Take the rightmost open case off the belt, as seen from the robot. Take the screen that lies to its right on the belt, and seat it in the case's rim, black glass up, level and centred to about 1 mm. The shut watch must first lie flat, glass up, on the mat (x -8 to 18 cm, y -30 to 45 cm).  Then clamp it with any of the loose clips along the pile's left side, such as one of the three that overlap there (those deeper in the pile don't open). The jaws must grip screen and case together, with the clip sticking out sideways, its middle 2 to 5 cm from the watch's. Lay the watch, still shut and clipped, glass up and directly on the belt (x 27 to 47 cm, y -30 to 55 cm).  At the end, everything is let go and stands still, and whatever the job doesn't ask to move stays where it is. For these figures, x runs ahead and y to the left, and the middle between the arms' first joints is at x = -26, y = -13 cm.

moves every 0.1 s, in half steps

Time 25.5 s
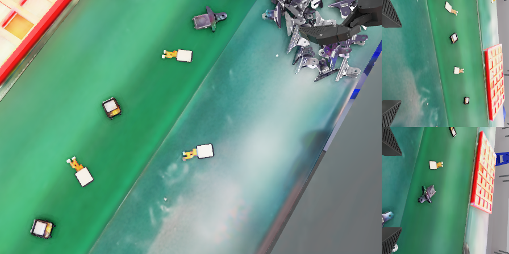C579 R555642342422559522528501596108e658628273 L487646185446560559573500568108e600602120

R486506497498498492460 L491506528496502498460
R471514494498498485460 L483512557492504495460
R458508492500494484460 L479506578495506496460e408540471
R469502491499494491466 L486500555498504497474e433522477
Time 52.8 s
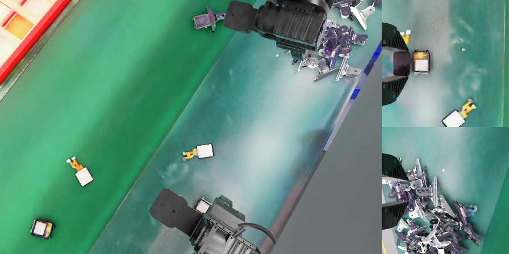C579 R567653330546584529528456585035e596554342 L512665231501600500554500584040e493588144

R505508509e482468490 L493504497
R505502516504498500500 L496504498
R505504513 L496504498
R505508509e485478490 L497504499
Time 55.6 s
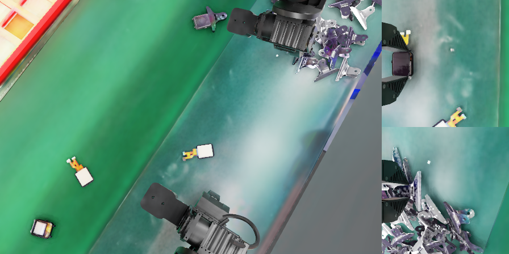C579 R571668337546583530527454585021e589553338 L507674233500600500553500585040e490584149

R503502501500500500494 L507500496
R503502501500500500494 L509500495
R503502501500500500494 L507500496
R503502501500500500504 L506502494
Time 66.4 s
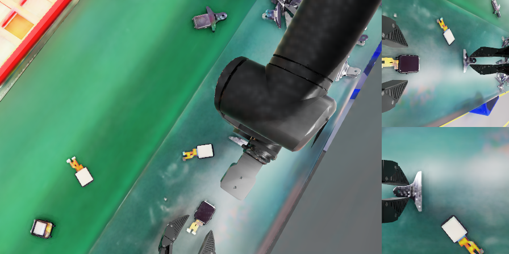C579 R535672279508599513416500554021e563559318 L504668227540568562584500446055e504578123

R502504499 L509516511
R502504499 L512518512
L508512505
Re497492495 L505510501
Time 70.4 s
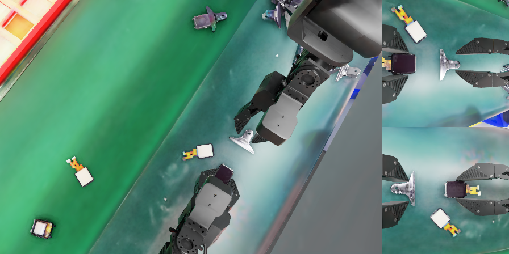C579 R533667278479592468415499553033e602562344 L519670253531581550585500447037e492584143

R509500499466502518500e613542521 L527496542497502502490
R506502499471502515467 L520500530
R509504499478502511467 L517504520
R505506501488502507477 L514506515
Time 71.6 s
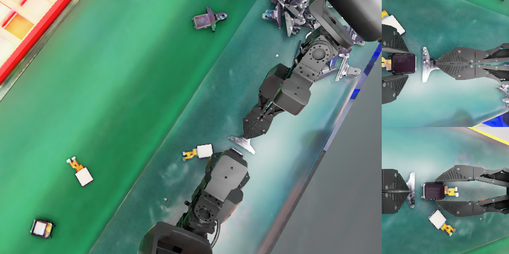C579 R534671278468581451415499553000e618570346 L524671262530582549584501446037e490588153

R512518504
R512520504
R512520504
R512520504
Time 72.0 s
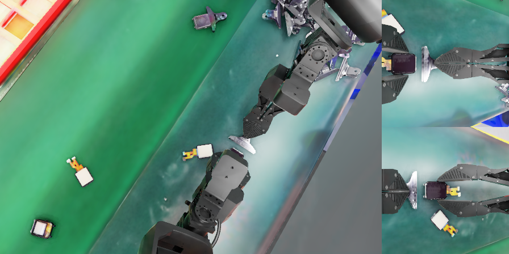C579 R534673279468581451415499553000e618571346 L524671262531582549584500446037e490588153

R511516503
R511512503
R511512503
R511512503
R511512503
R511512503
R511510503
R511510503
R511512503 L503502505
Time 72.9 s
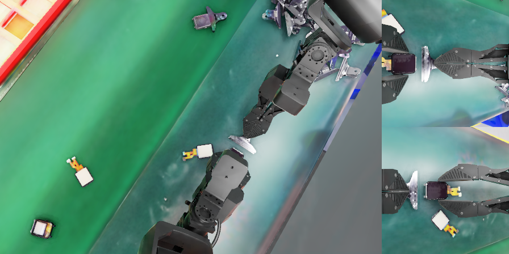C579 R534673279468581451415499553000e618571346 L524671262531582549584500446037e490588154

R511512503 L507502512
R511510503 L510502513
R511510503 L507500512
R511512503 L505500509
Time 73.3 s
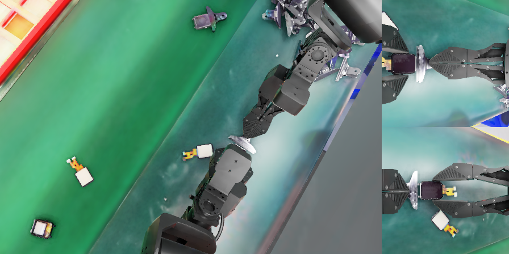C579 R534673279468581451415499553000e618571346 L526671265531582549584500446037e490589156

R511512503 L505500509
R511510503 L504500507
R511510503 L504498507
R511512503 L503498505
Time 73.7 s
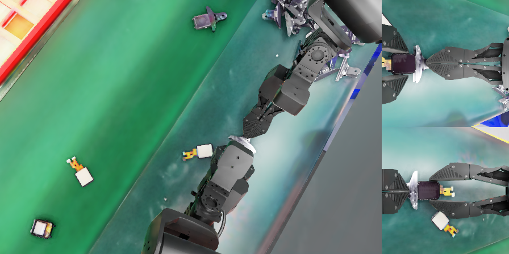C579 R534673279468581451415499553000e618571346 L527671266531582549584500446037e490590158

R511512503 L503498505
R511510503 L504498507
R511510503 L504498507
R511512503 L506498506
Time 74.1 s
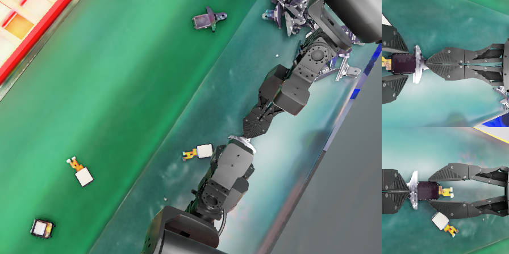C579 R534673279468581451415499553000e618571346 L527672266530582548585500447037e489590158

R511512503 L506496506
R511510503 L506494506
R511510503 L506494506
R511512503 L506494506
R511512503 L506494506
R511510503 L506494506
R511510503 L506494506
R511512503 L504494502
R511512503 L500494500
R511510503 L499494498
R511510503 L498496497
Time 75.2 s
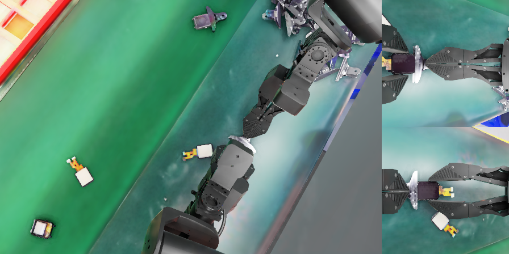C579 R534673279468581451415499553000e618571346 L527671266531582549585500447037e490590158

R511512503 L500498496
R511512503 L501498497
R511510503 L502498503
R511510503 L503498505
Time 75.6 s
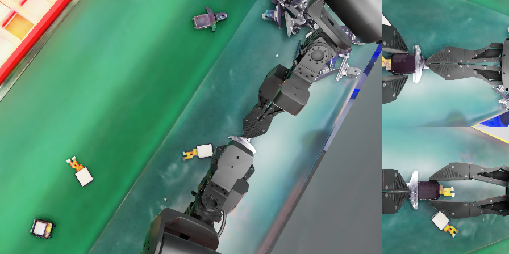C579 R534673279468581451415499553000e618571346 L527671266531582549584500446037e490590158

R511512503 L504498507
R511512503 L504498507
R511510503 L504498507
R511510503 L504496507
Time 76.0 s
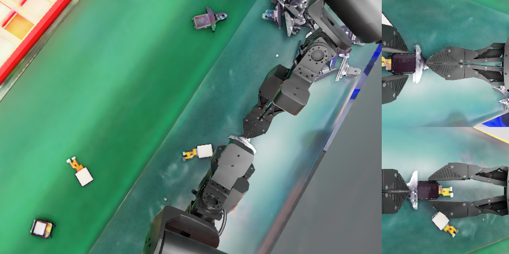C579 R534673279468581451415499553000e618571346 L527672266530582548585500447037e489590158

R511512503 L504494507
R511512503 L504494507
R511510503 L504494507
R511510503 L504494507
R511512503 L504494507
R511512503 L504494507
R511510503 L502494503
R511510503 L500494500
R511512503 L499492498
R511512503 L496494498
R511510503 L498496497
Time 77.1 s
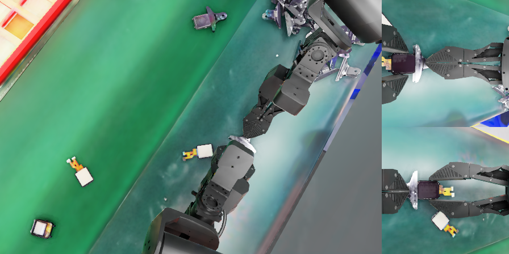C579 R534673279468581451415499553000e618571346 L527671266531582549584500447037e490590158

R511510503 L497498499
R511512503 L500498504
R511512503 L501496506
R511510503 L502498508
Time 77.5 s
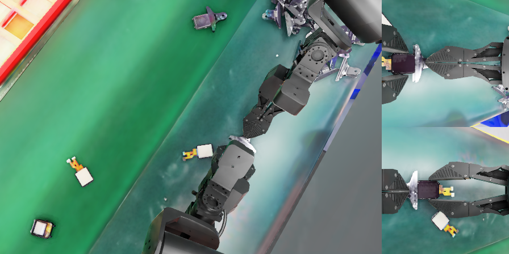C579 R534673279468581451415499553000e618571346 L527671266531582548584500446037e490590158

R511510503 L502498508
R511512503 L502496508
R511512503 L503496505
R511510503 L501496502
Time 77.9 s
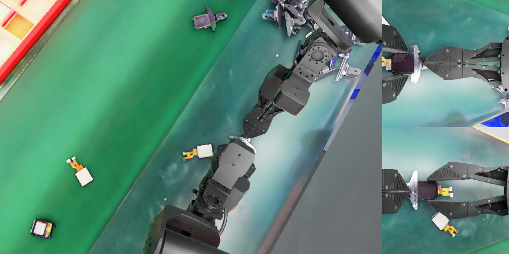C579 R534673279468581451415499553000e618571346 L528671267531582549584500446037e489590159

R511510503 L501496502
R511512503
R511512503
R511510503
R511510503
R511512503 L502500503
R511512503 L502502503
R511510503 L502500503
R511510503
R511512503
R511512503
R511510503
R511510503
R511512503
R511512503
R508506502
R504500502
R506490506
R506480510
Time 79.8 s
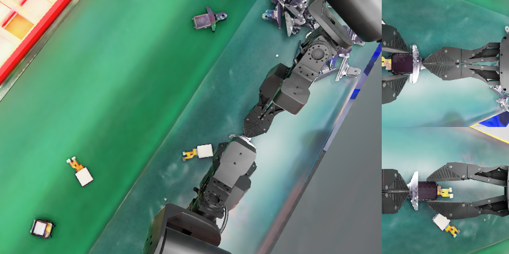C579 R535672279469582452416500553000e620570346 L528671268531581549584500446037e489590159

R510466520 L498504497
R514456527 L498504497
R514452536499502503540 L498502497
R515450537499502503540 L496498498
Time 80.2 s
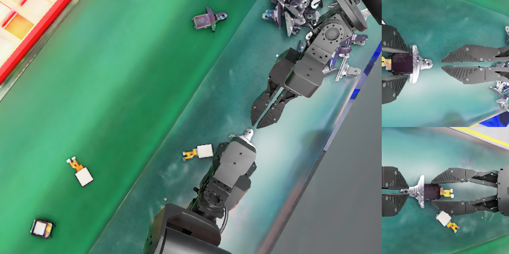C579 R539664285470582451416501554016e628567346 L528671268531581549584500446037e489590159

R516448542501502502540 L490482499
R516446542501500502534 L486468499
R514444543501500502522 L461464509503494501490
R515444545501502502513 L443468513504488500490
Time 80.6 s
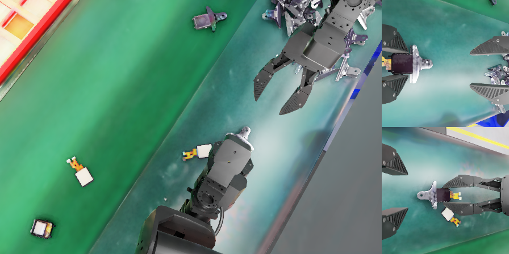C579 R543654293471582451415501553057e639564344 L524666268530581550586500448037e489588158

R505464527502502503505 L426480516506484499490
R497486511 L422490518508484498490
L424498517508482498490
L427502513506482499490e511520487
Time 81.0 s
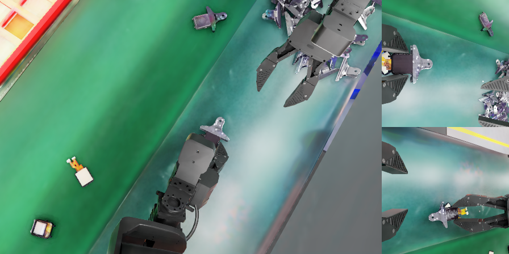C579 R544651295469582452416500554059e643564343 L509663272525578558591502458037e489587155

L425502515506482499490e510522489
L426502516508482498490
L451502508505488497490
L453502507503488498490
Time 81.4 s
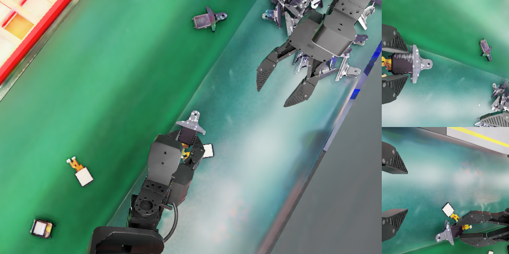C579 R543651295469582452416500554059e643564343 L497664275520575564595502468037e491590154

L440500513505486497490
L424500517508482498490
L455500510506488499490
L454502509506490499490
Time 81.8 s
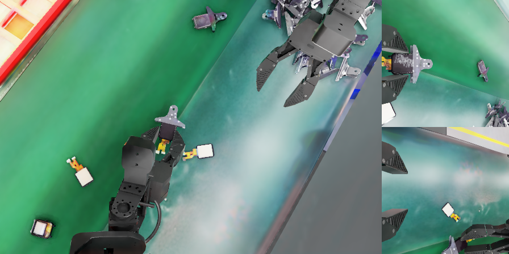C579 R543651295469582452416500554059e643564343 L485663278514571569597502478037e491592154

L441500514507486496490
L425502515507482496490
L455500510504488500490e507520508
L454504509504488500490e508522509
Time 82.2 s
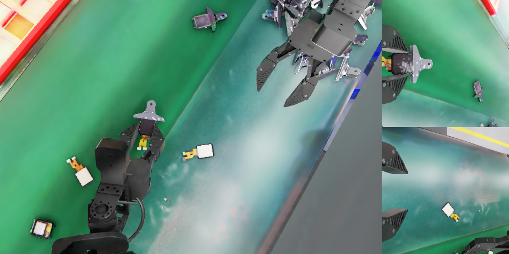C579 R543651295469582452416500554059e643564343 L474664280508568573599501487037e492594156

L445506517507488496490
L438508514505486497490
L453516512503490498490
L468522512
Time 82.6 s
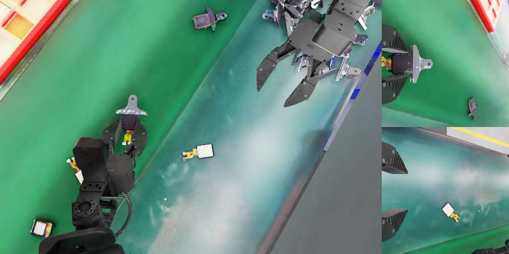C579 R543651295469582452416500554059e643564343 L464665283504565576600500495037e492597159

L475526508500498500490
L484518505
L492518502
L495518503
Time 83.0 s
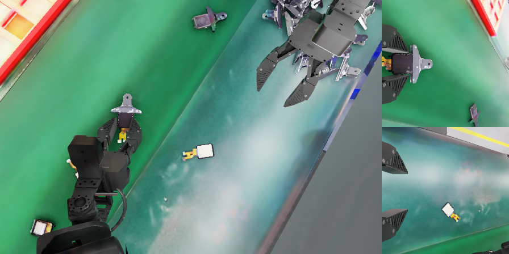C579 R543651295469582452416500554059e643564343 L460669285503565576600500496037e492599163

L494520501
L496516500
L498514501
L500510500
